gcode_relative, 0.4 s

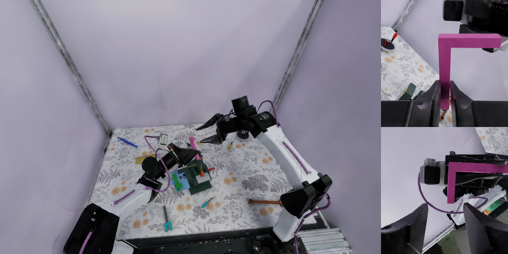R 340 -19 382, 24 86 -46, -54 -27 -80, 48. L 326 11 295, 51 -82 24, -71 -26 65, 12. Camera -95 53 879, 70 -5 -72, -9 -100 -2

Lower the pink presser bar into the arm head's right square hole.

T1 G91 G1 X-40.7 Y17.0 Z-4.9 A-18.4 B-29.8 C11.8 S42.1
T2 G91 G1 X0.4 Y0.2 Z0.4 A0.0 B0.0 C0.0 S0.0
